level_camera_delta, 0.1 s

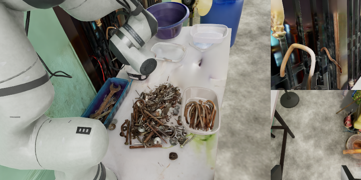R 496 305 311, 18 88 45, 95 -3 -32, 88. L -165 484 812, -39 16 91, 92 7 39, 7. Camera 702, -12 72 68, 99 16 0

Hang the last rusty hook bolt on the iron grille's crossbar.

L493499502500500500493
